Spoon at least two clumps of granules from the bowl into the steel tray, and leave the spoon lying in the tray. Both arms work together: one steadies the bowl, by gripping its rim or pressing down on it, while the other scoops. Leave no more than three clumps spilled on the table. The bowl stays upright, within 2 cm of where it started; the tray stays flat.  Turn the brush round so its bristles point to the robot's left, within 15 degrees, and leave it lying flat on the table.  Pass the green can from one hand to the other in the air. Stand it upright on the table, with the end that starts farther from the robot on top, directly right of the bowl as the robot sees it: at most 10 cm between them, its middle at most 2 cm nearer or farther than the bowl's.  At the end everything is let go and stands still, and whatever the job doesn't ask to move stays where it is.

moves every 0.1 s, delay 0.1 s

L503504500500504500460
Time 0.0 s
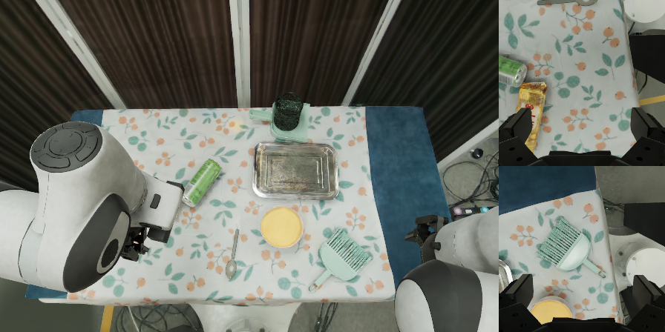C566 R571651265499600501481501402085e551570147 L450656283498600496478496402083e428569170

L505509501499507499460
L513522501498518498460
L520535501496527497460
L528550501494537495467
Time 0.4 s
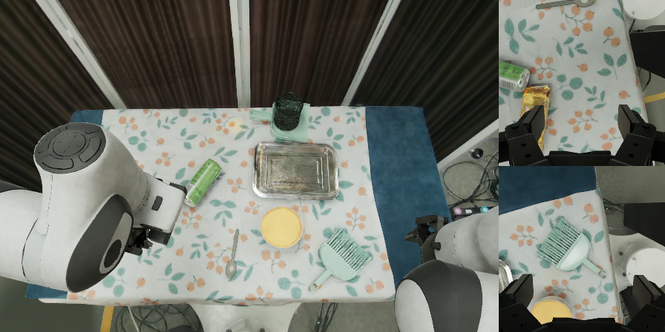C566 R571651265499600501481501402085e551570147 L453660284498600497462496408050e427567174

L532560502492543494476
L535565502491547494485
L536567503490549494494
L537567503490550494500
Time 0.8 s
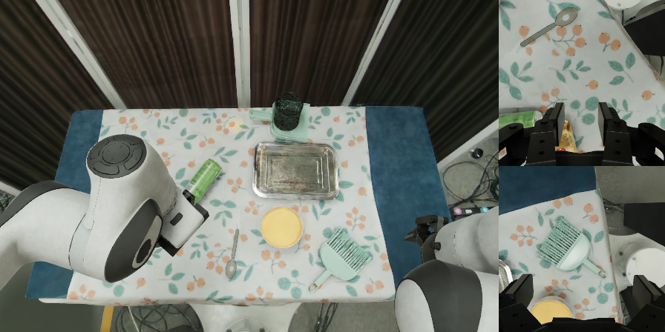C566 R571651265499600501481501402085e551570147 L461674285500600492428494431030e427564186

L537567504490550494500
L537565505491548494500
L537563507491545495500
L539559510492540495500
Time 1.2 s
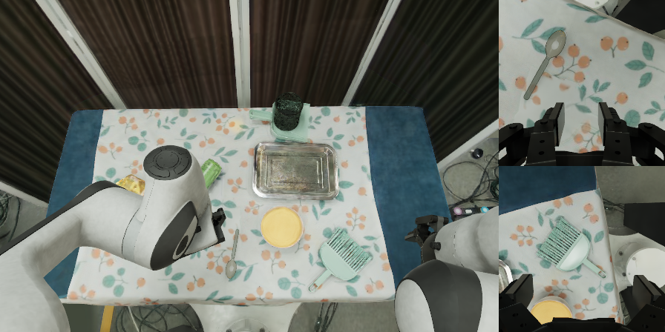C566 R571651265499600501481501402085e551570147 L473693285500599484402496478030e434562207

L541556511492535496500
L539550511494528497500
L537546510495523498500
L530536508496517499500
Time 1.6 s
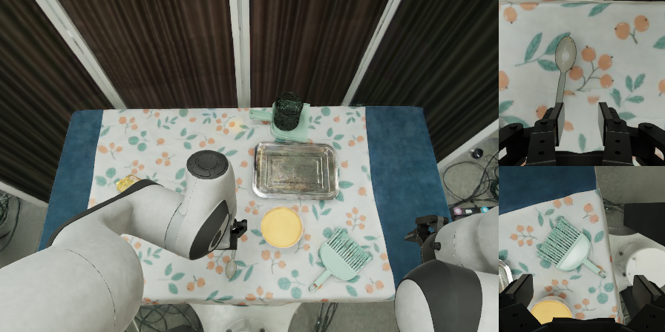C566 R571651265499600501481501402085e551570147 L482705286498598481400498505030e443563220

L523528506496512499500
L515518505497507499500
L509511504498504499500
L505507503
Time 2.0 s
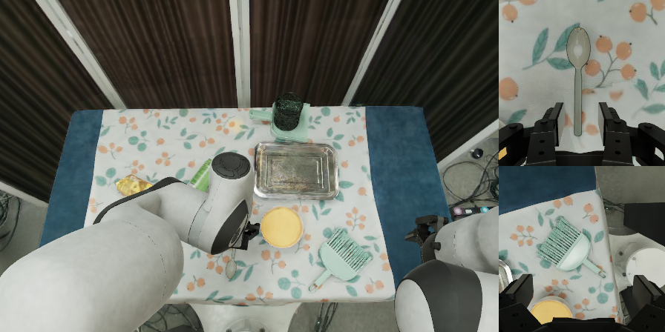C566 R571651265499600501481501402085e551570147 L487711288496598479401499514030e449566228

L504505501
L503505500
L503505500
L503505500
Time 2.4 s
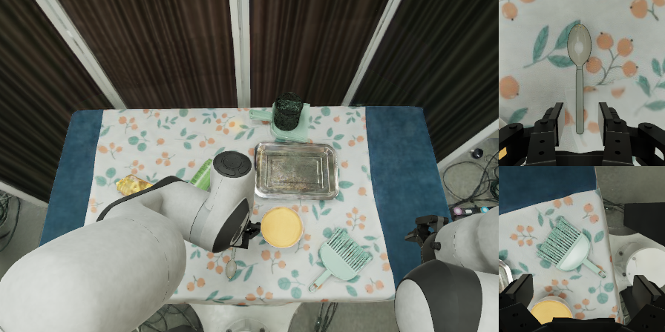C566 R571651265499600501481501402085e551570147 L487711288496598479401499515030e449566229

L502505500
L502503500
L501502500
hold
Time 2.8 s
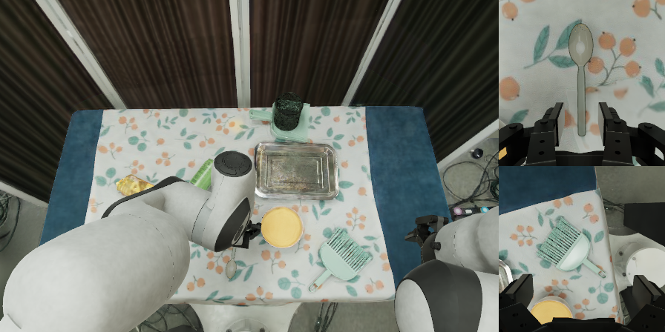C566 R571651265499600501481501402085e551570147 L488712288496597478401500515030e450566230

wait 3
L500501500
L500503500
L500510499
L499517498
L499524498
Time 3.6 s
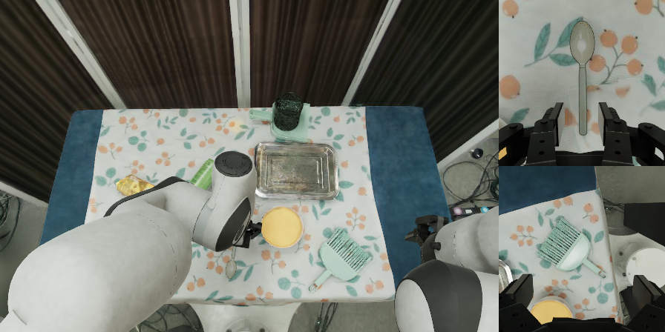C566 R571651265499600501481501402085e551570147 L488713288497598478401500515030e451567231

L498528497
L498526497
L498523498
L498517499
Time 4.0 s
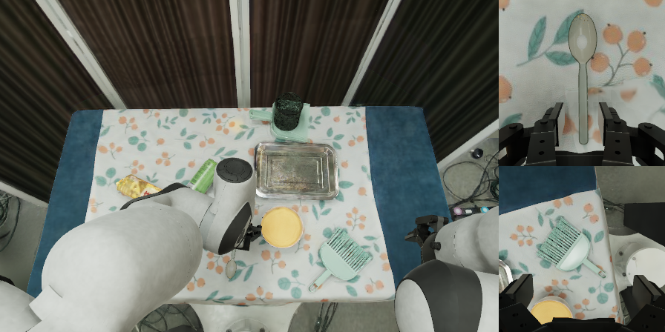C566 R571651265499600501481501402085e551570147 L488721288496597478401500515030e454569235

L499512500
L499509500
L500507501
L500505501
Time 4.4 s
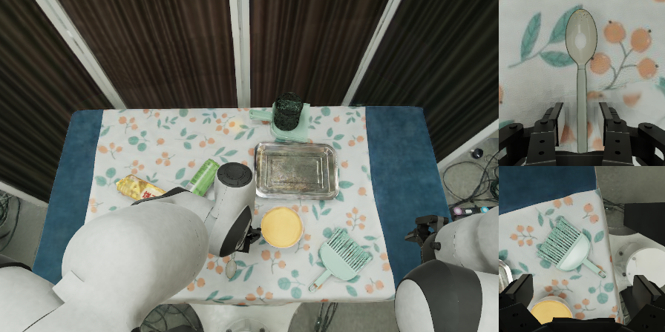C566 R571651265499600501481501402085e551570147 L488724287496597478401499515030e456571237

L500505501
L499504501
L499503501
L499503501
L499503501
L499504501499499500469
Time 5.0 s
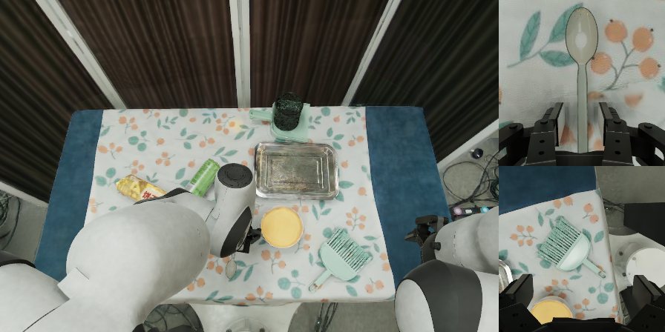C566 R571651265499600501481501402085e551570147 L488724287496597478401499515029e456571238

L499504501499499500469
L500504501500499500472
L504505499500501499481
L506505498500501499490
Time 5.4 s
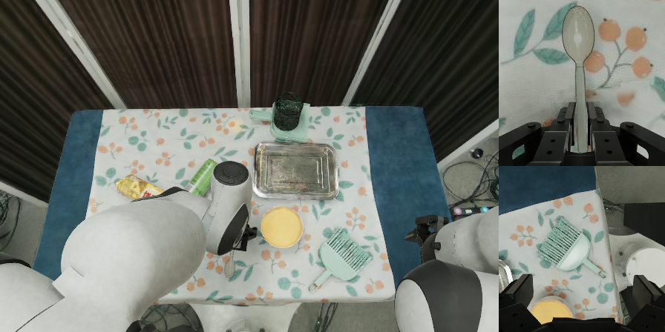C566 R571651265499600501481501402085e551570147 L486724288496597478401499514008e455571238

L506505498500501499492
L506505498500501500492
L506505498500501500492
R497504504500500502460 L506501498
R494508507500500504460 L506498498
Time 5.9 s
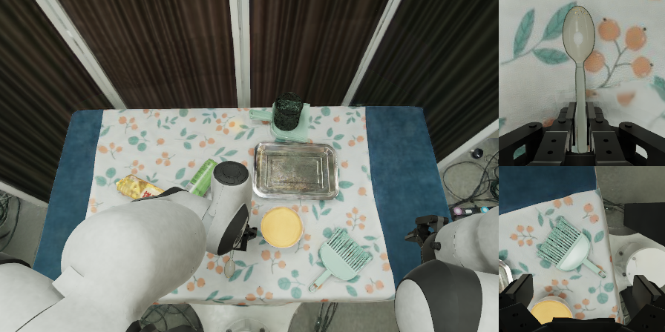C566 R571651265498600501481501402077e551569148 L486724288496597478401500514008e455571238

R485519518501500511460 L506487498
R478529529501501517460 L506476498
R470542540501501524466 L503465500500497500492
R467551547500501527475 L500455500499494500492
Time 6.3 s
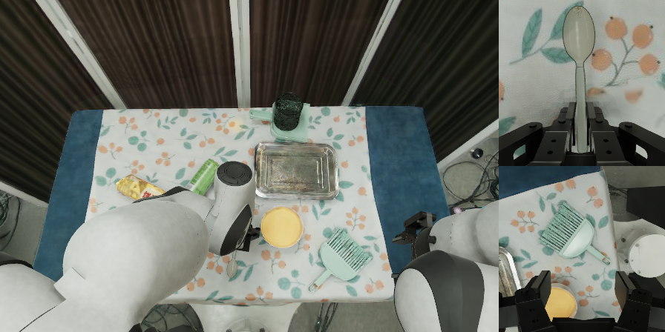C566 R565656270485599504480501402047e554567154 L489722289497598478401500516008e455570237

R465556551500500529483 L499453501499485501492
R465557554500500529492 L499456503499478501492
R466556556500500529500 L500465507499468501492
R467555558500501529500 L501473509498462501492
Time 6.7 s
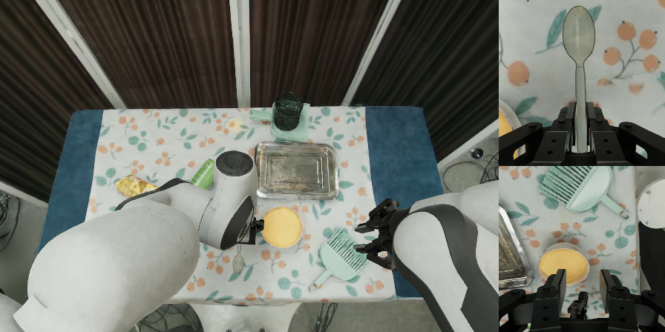C566 R551672284451587505480494402030e560562178 L492712292503598480400502495008e452568232

R468556559500501528500 L502479511497458501492
R468557560501500527500 L503482511497456502492
R467555555500499524500 L505483513497456502492
R466552550500499522500 L506483514497455501492
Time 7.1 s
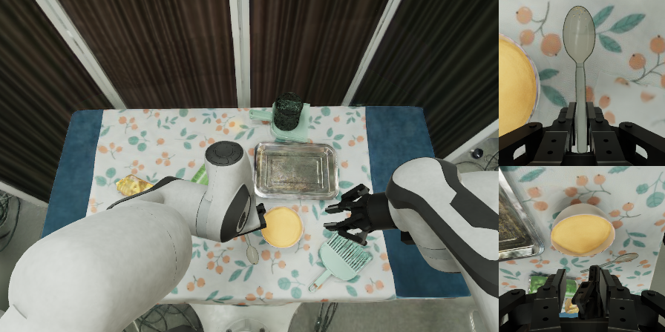C566 R541684297432573508479491403030e561564201 L495709295510598481408501460008e451567231

R465545541500499517500 L506483515498455501492
R464539533500498512500 L506484517499455501492
R465531523500498507500 L505485516499458501492
R466524517501498504500 L505486514500461501492
